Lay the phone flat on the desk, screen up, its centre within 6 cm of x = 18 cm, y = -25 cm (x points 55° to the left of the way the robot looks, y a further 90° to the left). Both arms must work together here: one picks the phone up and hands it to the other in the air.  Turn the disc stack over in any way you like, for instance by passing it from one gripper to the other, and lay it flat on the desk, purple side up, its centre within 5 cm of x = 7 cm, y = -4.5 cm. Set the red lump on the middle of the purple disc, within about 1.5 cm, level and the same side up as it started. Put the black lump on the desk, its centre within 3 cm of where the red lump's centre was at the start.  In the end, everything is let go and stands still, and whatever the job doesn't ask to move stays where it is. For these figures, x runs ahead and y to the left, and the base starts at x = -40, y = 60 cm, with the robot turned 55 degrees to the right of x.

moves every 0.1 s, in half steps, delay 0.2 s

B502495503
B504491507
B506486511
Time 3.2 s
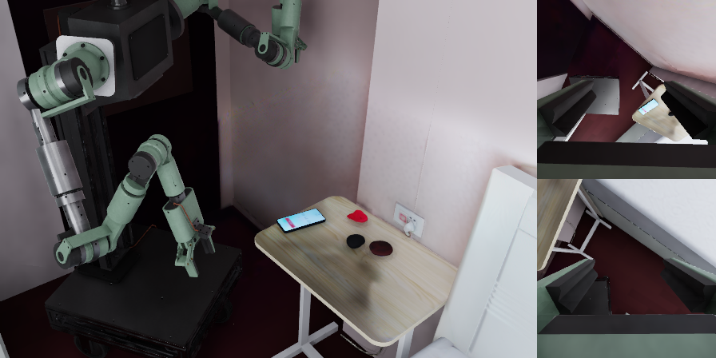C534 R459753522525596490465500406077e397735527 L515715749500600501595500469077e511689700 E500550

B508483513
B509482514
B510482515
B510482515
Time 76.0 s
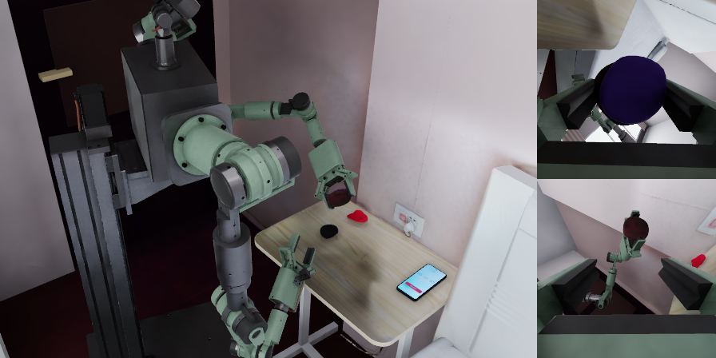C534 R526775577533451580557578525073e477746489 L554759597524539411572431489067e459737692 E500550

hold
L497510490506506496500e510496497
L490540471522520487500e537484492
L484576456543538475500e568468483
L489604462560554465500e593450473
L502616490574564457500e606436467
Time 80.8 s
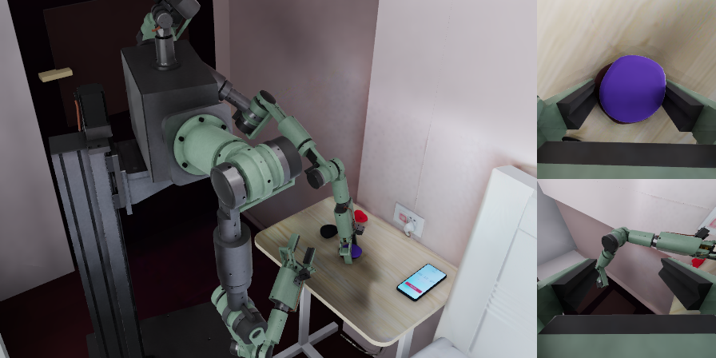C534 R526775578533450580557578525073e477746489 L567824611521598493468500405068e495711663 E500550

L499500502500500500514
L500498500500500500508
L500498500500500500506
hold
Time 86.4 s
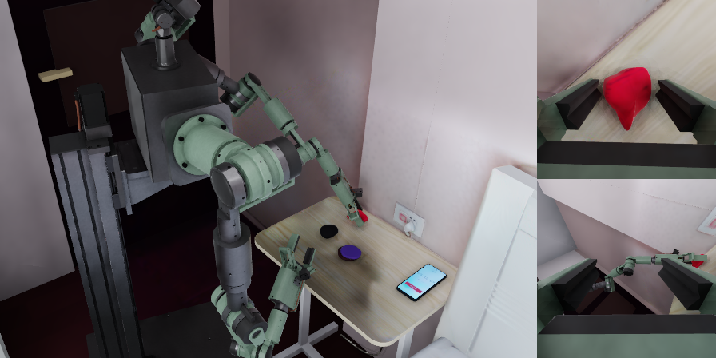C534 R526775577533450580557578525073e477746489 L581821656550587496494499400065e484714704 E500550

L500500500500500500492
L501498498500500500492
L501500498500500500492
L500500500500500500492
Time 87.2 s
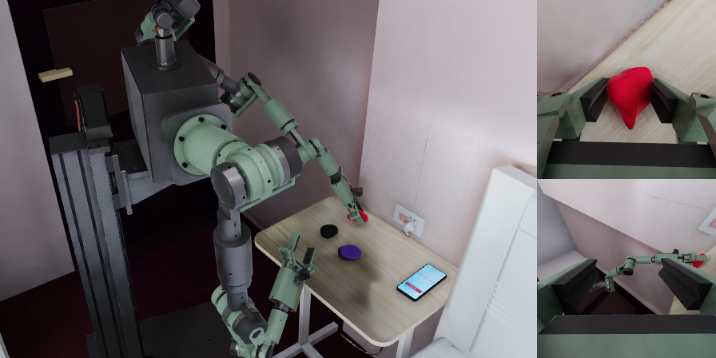C534 R526775578533450580557578525073e477746489 L581821657550587497494500400049e484714704 E500550

L500472500500500500506
L500446500
L499436502
L502432505
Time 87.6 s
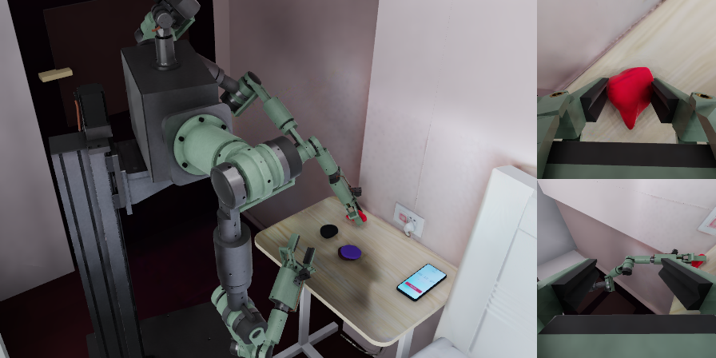C534 R526775578533450580557578525073e477746489 L580818656549587496493500400049e484713705 E500550

L503460503
L503488503
hold
hold
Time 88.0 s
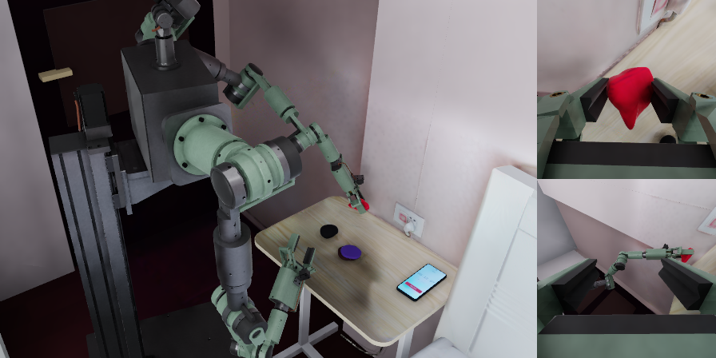C534 R526775578533450580557578525074e477746489 L581807656550586496493499400049e485709709 E500550

hold
L471514446501500503500e500520470
L409532327503502503500e499556406
L364522236500502500500e493578354
L383498275497502497500e487560374
L450492400e491526443
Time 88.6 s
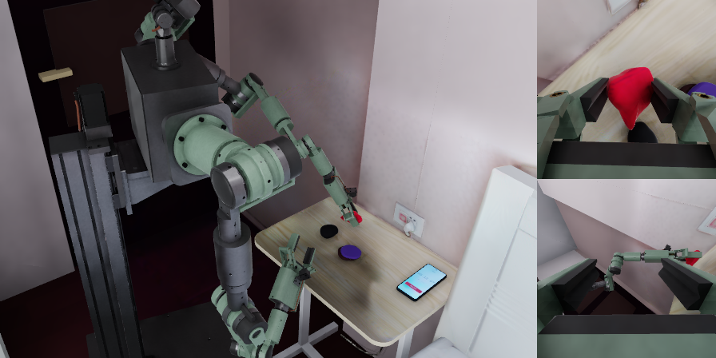C534 R526775578533450580557578525074e477746489 L569811635549587499495501400049e485714700 E500550

L492498482
hold
hold
hold
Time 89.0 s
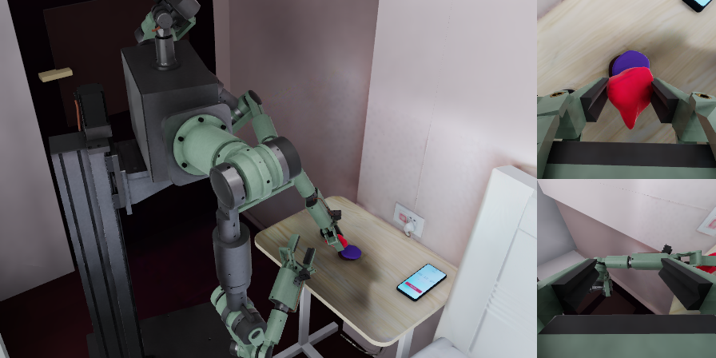C534 R526775577533450580557578525074e476746489 L558811612549587496493499400049e484721685 E500550

L511502498
L523504496
L527506495
L521504495
L520508497
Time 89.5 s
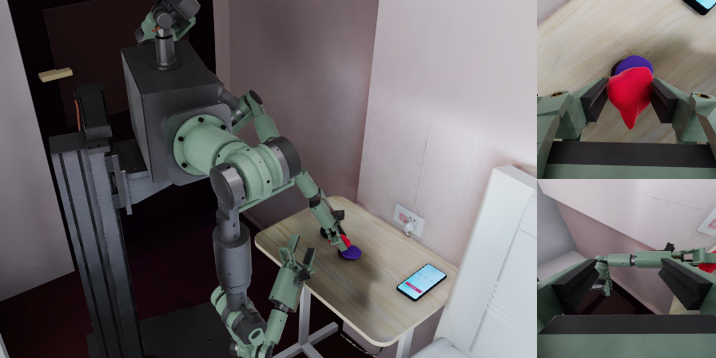C534 R526775577533450580557578525074e476746489 L561812613550587497494500400048e485721684 E500550

L523512496
L524514494
L524514492500502500500
L517512494
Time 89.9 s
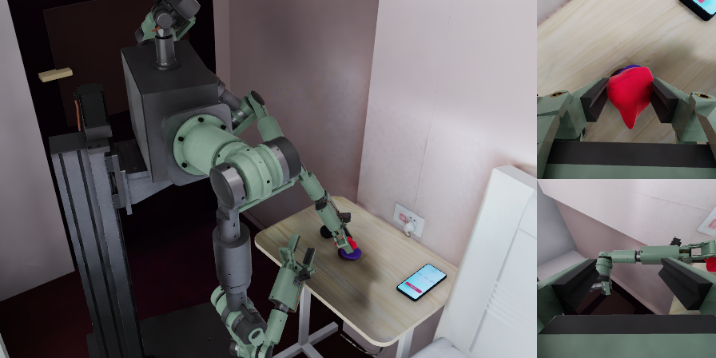C534 R526775577533450580557578525074e476746489 L566814612550587497494500400048e487720681 E500550

L508510496
L501510498
L500506500499500502522
L500502500499500502522
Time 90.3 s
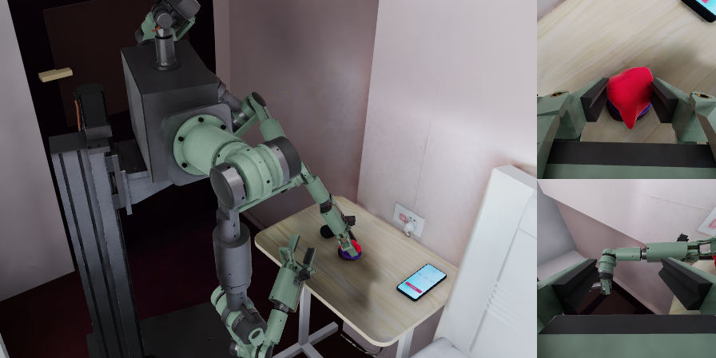C534 R526775577533450580557578525074e476746489 L569816612550587497493500400048e487719678 E500550

L498500499498500499517
hold
hold
hold
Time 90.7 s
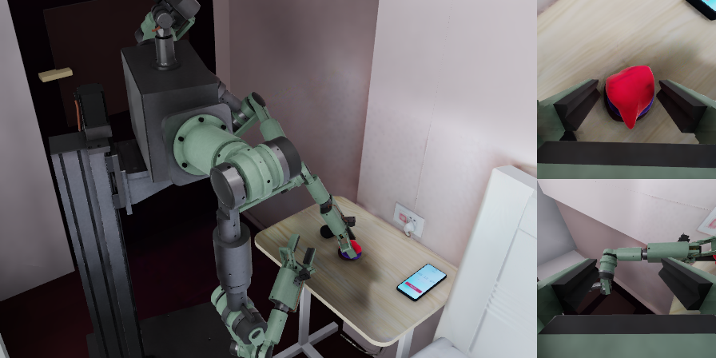C534 R526775577533450580557578525074e476746489 L569817611549587496493499400069e487719678 E500550

hold
L485472501
L471442502
L473430505
L477428504
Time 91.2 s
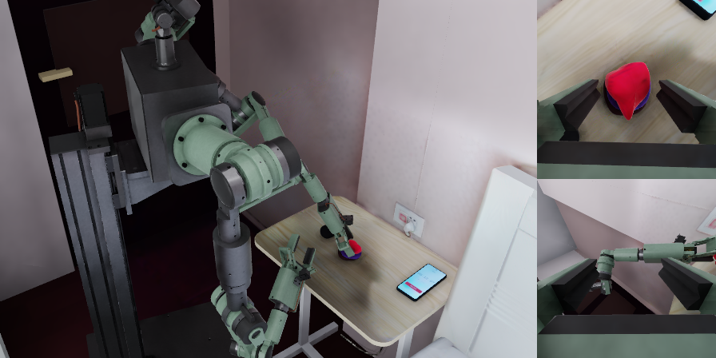C534 R526775577533450580557578525074e476746489 L566813611549587496493499400069e487719680 E500550

L488456504
L499488504
hold
hold
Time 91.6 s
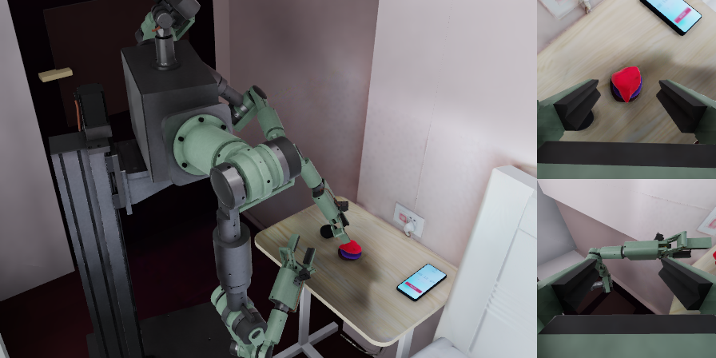C534 R526775577533450580557578525074e476746489 L562801611550587495492499400069e488717685 E500550

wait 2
L481514534e476514530
L435542606e419542598
L396554666e368552643
L405542649504496501500e380534620
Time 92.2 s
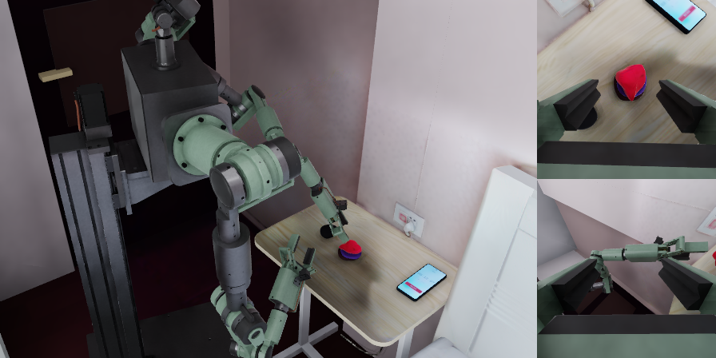C534 R526775577534450580557578524074e476746489 L560803616550586495492498400069e484719690 E500550

L454518568e444512550
L489502513
hold
hold
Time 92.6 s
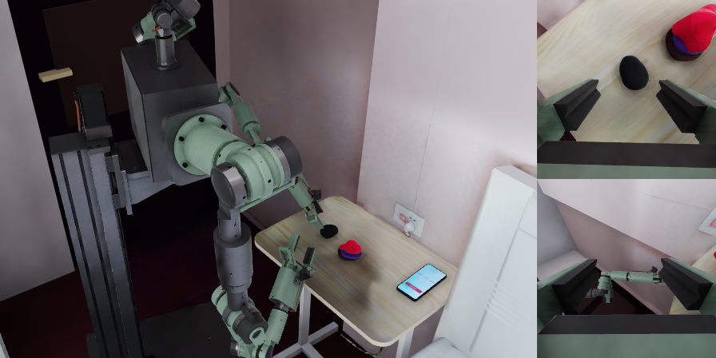C534 R526775578533450580557578525074e477746489 L544811640549587498495501400069e466725709 E500550

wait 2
L503504497500494500500
L506506496500486500500
L508510490499478502500
L511514489499472502500
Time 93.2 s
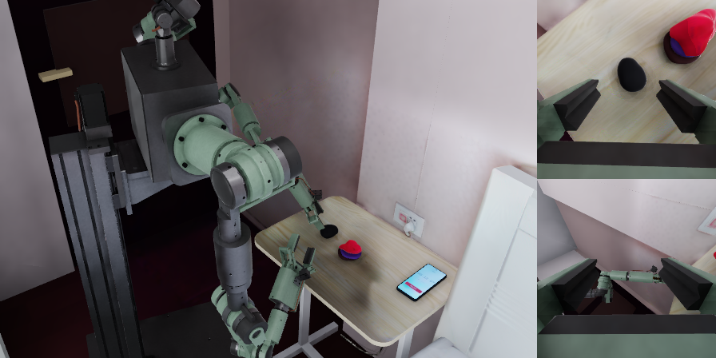C534 R526775578533450580557578525074e477746489 L545810639550587499497500400069e466726707 E500550

L509516486500470500500
L509516486500468500500
L512520492500478500500
L513522494500490500500
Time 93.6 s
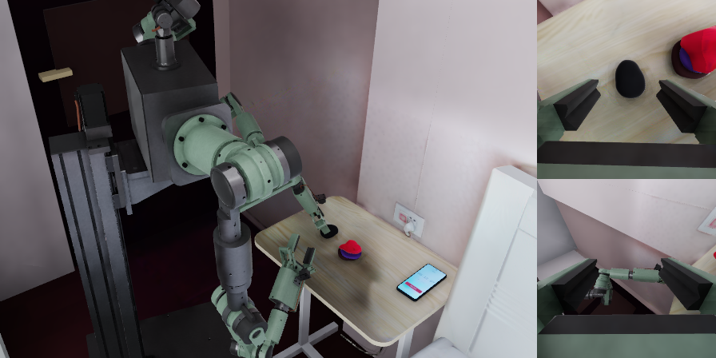C534 R526775577533450580557578525074e477746489 L547813638548587510519500402069e468729697 E500550

L511520498500494500500
L513520500
L515524501
L512522502
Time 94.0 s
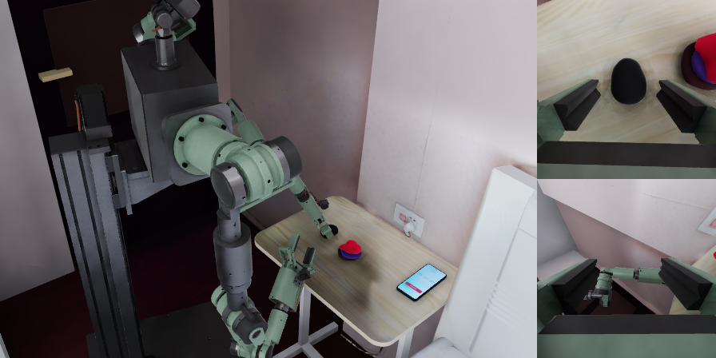C534 R526775577533450580557578525074e477746489 L550818637547587514527501404069e469731690 E500550

L506510500500500500495
L500502500500500500495
L498500499500500500495
L500500500500500500492
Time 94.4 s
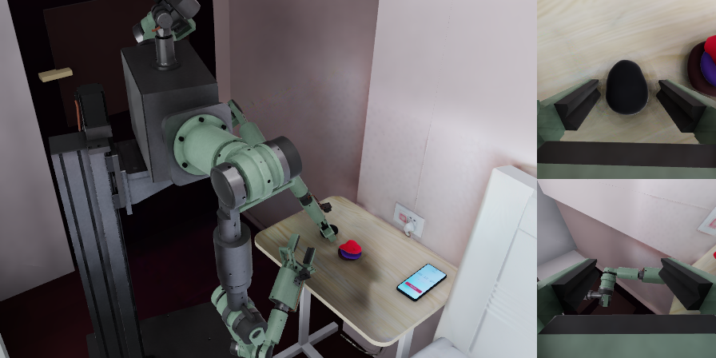C534 R526775577533450580557578525074e477746489 L552821638547587514528500404067e469731689 E500550

L500500500500500500492
L500500500500500500492
L500500500500500500492
L500500500500500500492
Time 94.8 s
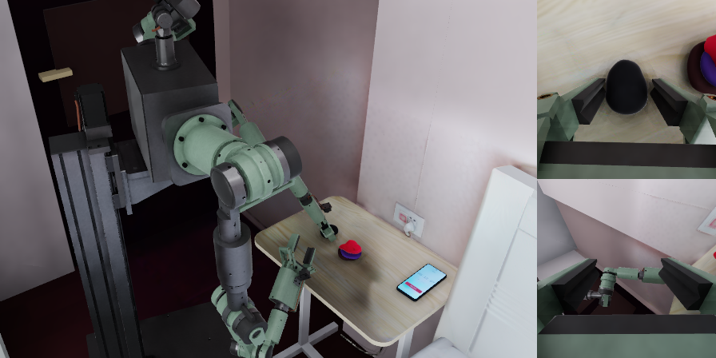C534 R526775577533450580557578525074e477746489 L552821638547587514528500404056e469731688 E500550

L500500500500500500492
L500500500500500500492
L500500500500500500492
L500498500500500500492
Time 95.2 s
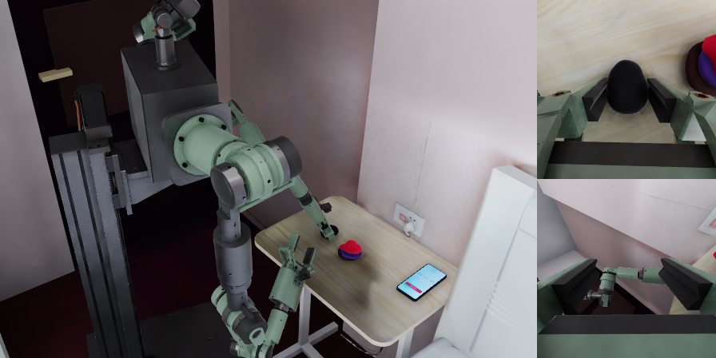C534 R526775577533450580557578525074e477746489 L552821637547587514528500404046e469731688 E500550

L500500500500500500492
L500500500500500500495
L501500498500500500495
L500472500500500500506
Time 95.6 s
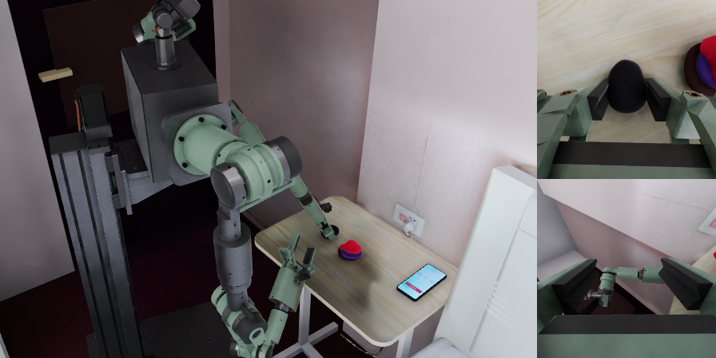C534 R526775577533450580557578525074e477746489 L552821637548587514528500404041e469731688 E500550

L500444500
L500434500
L501434503
L501462503
